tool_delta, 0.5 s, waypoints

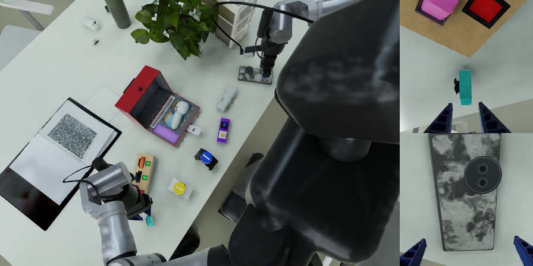R 287 857 545, 0 100 0, 16 0 99, 93. L -209 854 -85, 19 91 -37, 89 -1 45, 30. Camera 918, 0 96 27, 100 0 0

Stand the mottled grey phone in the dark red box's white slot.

R504498543500500500501 L500500500500500500499
